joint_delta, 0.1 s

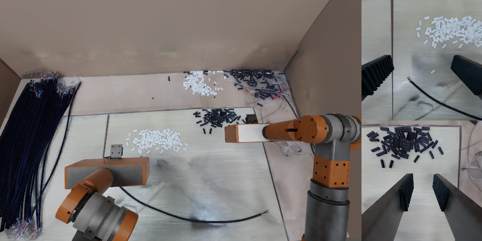R joints 134 -98 -87 -77 -9 101 -2, 583 -239 74, 33 0 -94, 0 -100 0, 29. L joints -104 -113 128 -99 25 104 -31, 511 124 78, 41 1 -91, 0 -100 -1, 88. Camera 379 -3 615, 43 -7 -90, -5 -100 5

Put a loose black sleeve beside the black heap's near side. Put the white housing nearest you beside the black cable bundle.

R509497503514499501502499 L490504511509484505481500
